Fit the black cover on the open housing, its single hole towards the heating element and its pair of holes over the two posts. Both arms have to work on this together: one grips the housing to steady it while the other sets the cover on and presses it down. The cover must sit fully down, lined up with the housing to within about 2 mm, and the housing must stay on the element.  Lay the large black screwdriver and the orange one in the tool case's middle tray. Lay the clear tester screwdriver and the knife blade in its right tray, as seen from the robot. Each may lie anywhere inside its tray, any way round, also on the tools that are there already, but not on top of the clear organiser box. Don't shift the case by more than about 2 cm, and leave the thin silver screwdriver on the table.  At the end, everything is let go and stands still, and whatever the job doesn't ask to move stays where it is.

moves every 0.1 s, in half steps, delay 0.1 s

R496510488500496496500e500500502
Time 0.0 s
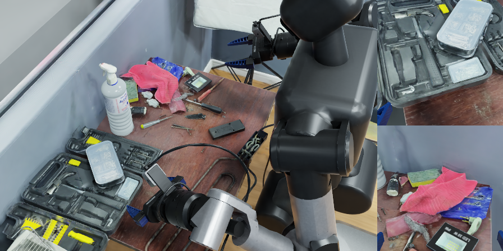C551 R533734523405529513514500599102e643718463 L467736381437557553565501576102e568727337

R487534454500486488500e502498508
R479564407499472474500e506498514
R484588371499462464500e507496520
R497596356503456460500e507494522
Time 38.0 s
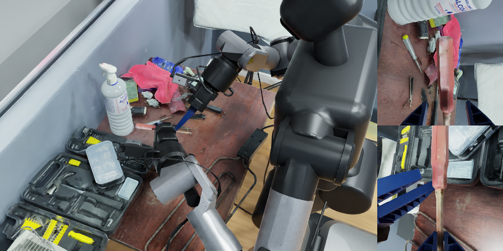C551 R489730431436561453511567573006e579717499 L475728431474543586506412546035e534712321

L498506510e505524524
L498506510e509528528
L496502510
L494502508
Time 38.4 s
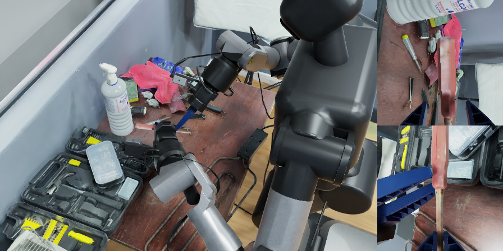C551 R489730431436561453511567573006e579717499 L475729432475544586506412546035e535715325

L498502506
L498502508500500500494e507520522
L498504508500500500494e509524528
L494500510
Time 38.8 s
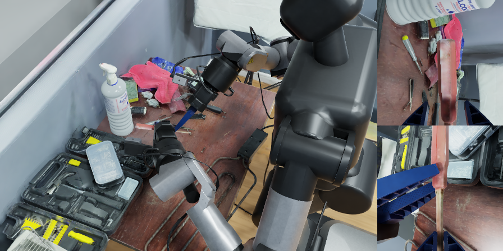C551 R489730431436561453511567573006e579717499 L475730433475544586506412547033e535717327

L494502508
L498504510
L500504508e507516520
L500500504500500500470e507514518
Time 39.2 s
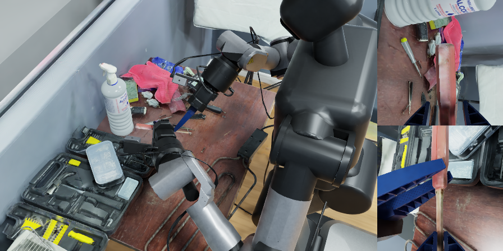C551 R489730431436561453511567573006e579717499 L474730435474544586506412547030e535719330

L496498500502500500470
L498498500500500500484
L498500500500498500487
L498498500500500500487
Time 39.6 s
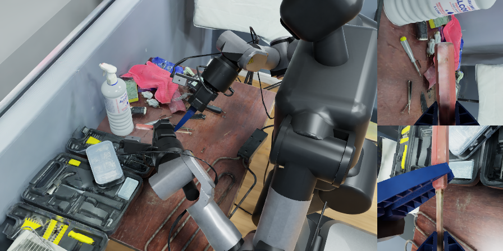C551 R489730431436561453511567573006e579717499 L474730435475544586506412546014e536721332

L498500500500500500487
hold
hold
hold
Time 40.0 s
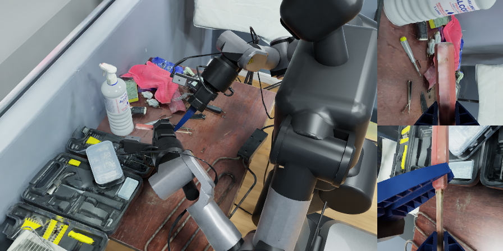C551 R489730431436561453511567573006e579717499 L474730435475544586506412546014e536721332

hold
R500500500500498500514
R500500500500498500514
R502500500500500498511
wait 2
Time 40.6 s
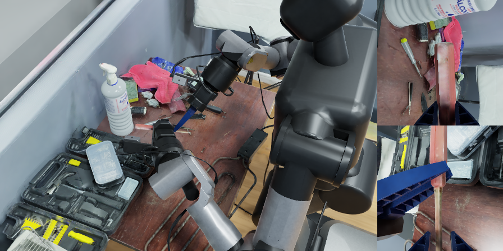C551 R489730431437561453511567574018e578717499 L474730435474544586506412547014e536721332

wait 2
R510490506
R520480515
R533468527500500500519e518508499
R541462533500500500519e522508503
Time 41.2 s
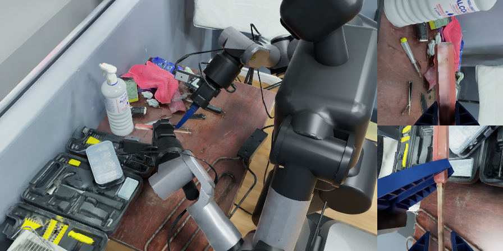C551 R492727433437562453510567574022e579717501 L474730435474544586506412546014e536721332

R525474519498502502511
R508492508
hold
R498502504
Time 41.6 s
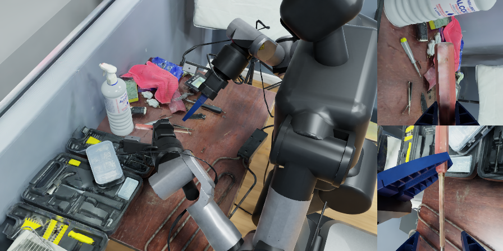C551 R496722436437561452510568573037e582718501 L474730435474544586506412546014e536721332

R498502504
R498502504
R498502504
hold
hold
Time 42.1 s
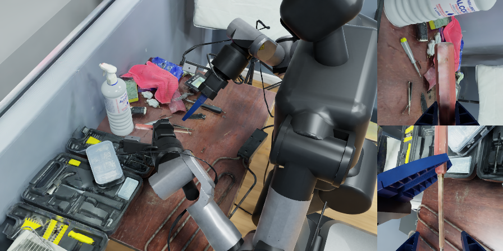C551 R496723436436561453510567573037e583718501 L474730435474544586506412546014e536721332

R499518518506504498500e506500504
R502562564518512493500e532502515
R518616621534520487500e565502526
R543656667549524480500e593500531
R578670691557524474500e607492531
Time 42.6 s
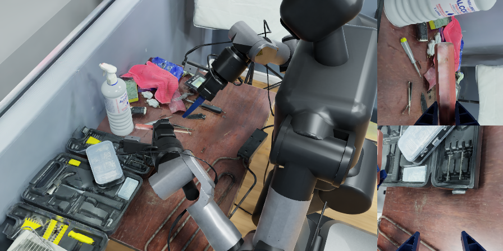C551 R497738454436571472522552583037e591718504 L474730435474544586506412546014e536721332

R608658694559520470500e611484530
R625632672555512470500e601476525
R614596634545506473500e581476519
R578556579529502483500e550482510
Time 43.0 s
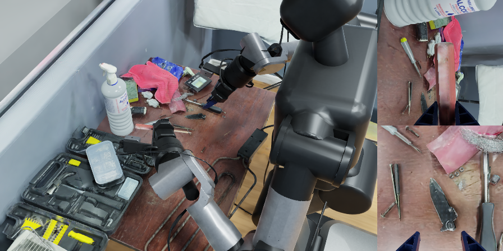C551 R517766492449585512539510592037e610715510 L474730435474544586506412546014e536721332

R533522529510500492500e520492503
R508506504
hold
R502502496
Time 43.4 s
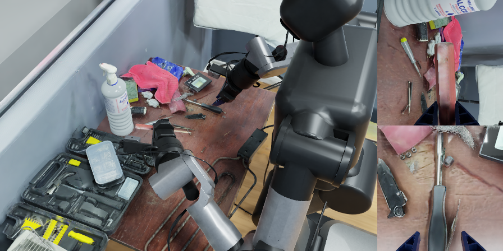C551 R524771499454586520540500592037e615713511 L474730435474544586506412546014e536721332

R502502496
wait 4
L498506502498502500490e496500502
L488522504492504504490e482494505
L476542505482510507490e462488509
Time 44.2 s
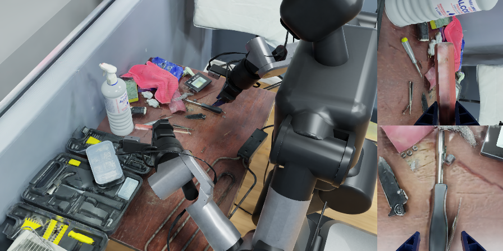C551 R524771499454586520539500592037e615713511 L473731436475545586507412548014e534721333

L462562503472514511490e444480514
L446574494464516513490e431472518
L433582482457518517490e423462522
L417580463453518519490e419452523
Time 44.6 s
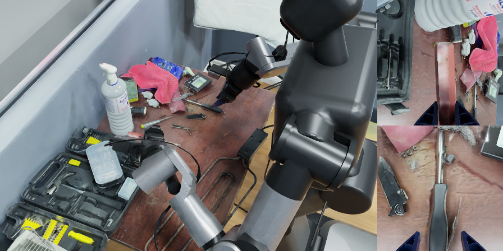C551 R524771499454586520539500592037e615713511 L467743435479558579516423561014e525717335

L402574443447518518490e419442525
L388558420445514520490e421434525
L379534402445510522490e431430524
L380514384447508520490e441430522
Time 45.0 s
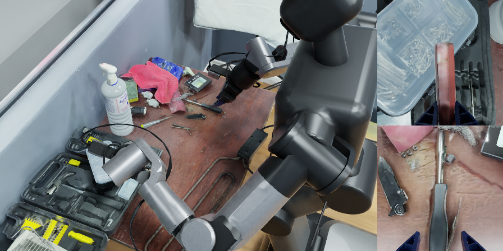C551 R524771499454586520539500592037e615713511 L445759421477582552535457583014e508704340

L384490380451504516490e449430520
L396476381458500515490e459434517
L415466395466498513490e470444511
L441470416474496507490e480458507
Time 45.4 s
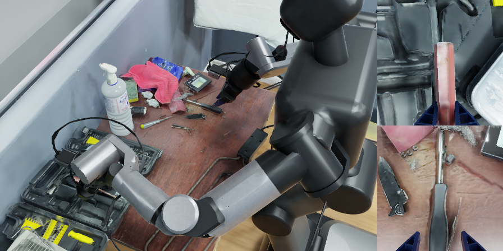C551 R524771499454586520539500592037e615713511 L425759400470591527541487590014e499692344

L464480449484498503490e488476506
L485490479494500502490e496492502
L496498494
hold
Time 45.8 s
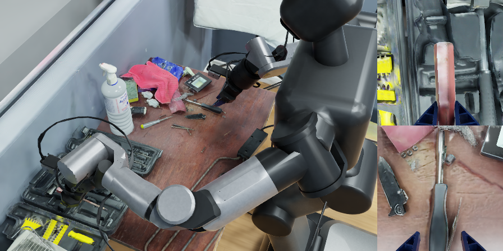C551 R524771499454586520539500592037e615713511 L417754389466593515539499592014e496687345

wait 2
L500514498
L500524498
L502532500
L502534502
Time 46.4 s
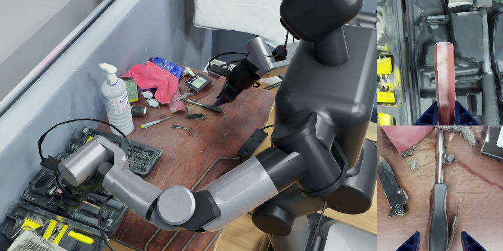C551 R524771499454586520539500592037e615713511 L416757388466593515539500592014e496688345

L502534502
L502534502
L502520500
L502520500
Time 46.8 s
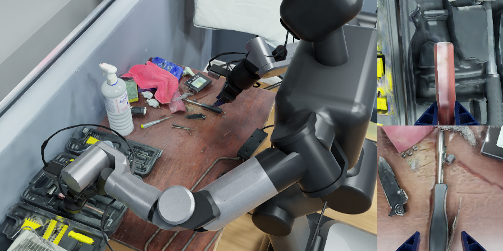C551 R524771499454586520539500592037e615713511 L416763388466593515539500592014e497690347

L500522500
L502524500
L502520502
L502514502
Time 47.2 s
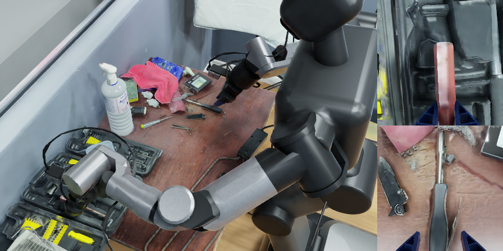C551 R524771499454586520539500592037e615713511 L416766388466593515539500592014e497692348

L502510502
L500506500500500502514
L500504502500500502513
L502504500500500500510
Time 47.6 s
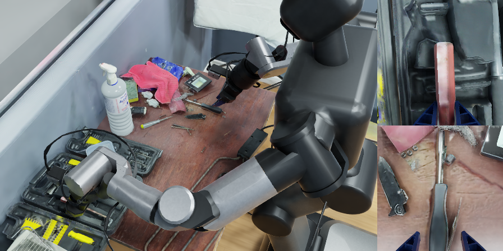C551 R524771499454586520539500592037e615713511 L416768388466593515539500592020e497692348

L500502500
hold
hold
L500478502
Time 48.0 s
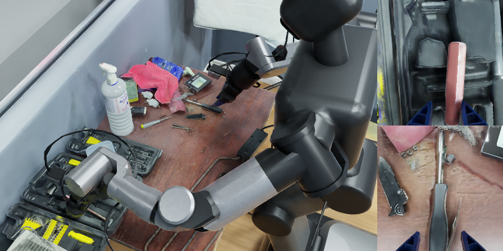C551 R524771499454586520539500592037e615713511 L417768388466593515539500592026e497692347

L500456502
L527442519514496496500
L559442540530494493500
L575448540534494489500
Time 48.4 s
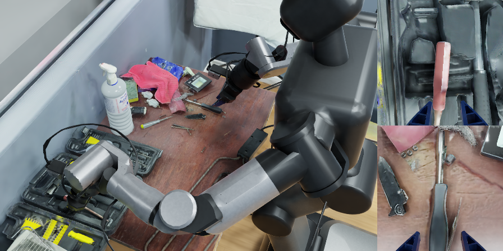C551 R524771499454586520539500592037e615713511 L419761391466592518538495592026e497690344

L573450538534492489500
L571448540534492491506
L573448540534492491506e536490439
L573448540534492489506e536490443
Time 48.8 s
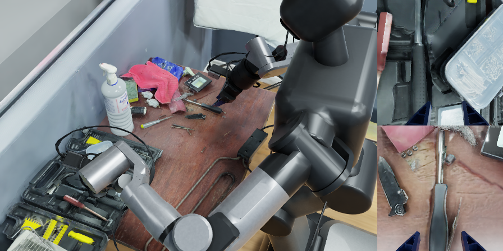C551 R524771499454586520539500592037e615713511 L436748402472586543531466589030e505690330

L573448538534492491500
L573448540536492491500
L573450540534492489500
L573450540534492489500
